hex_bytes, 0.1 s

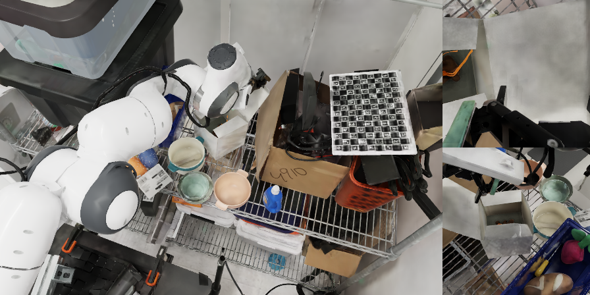R 105 842 746, 28 86 42, 78 -46 43, 88. Camera 1038, 1 84 54, 100 -1 0

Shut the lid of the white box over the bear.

8057C47BB8317E97F1000
